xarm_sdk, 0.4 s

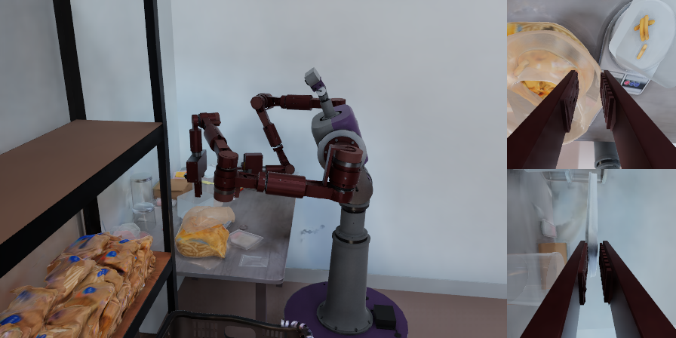R 570 -219 167, 95 30 4, -4 -1 100, 9. L 628 121 192, 0 1 -100, 3 -100 -1, 19. Base. Camera 182 1732 900, 13 -93 -34, -99 -14 0
right.set_servo_cartesian([569.9, -218.5, 166.7, 87.6, -0.1, 107.2])
right.set_gripper_position(86)
left.set_servo_cartesian([628.4, 120.8, 192.4, -179.7, 0.3, 1.6])
left.set_gripper_position(174)
base.move(0.0, 0.0, 0.0)

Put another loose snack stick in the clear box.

right.set_servo_cartesian([570.0, -218.4, 166.7, 87.6, 0.0, 107.3])
right.set_gripper_position(0)
left.set_servo_cartesian([593.3, 199.9, 198.4, -179.9, 0.1, -15.1])
left.set_gripper_position(159)
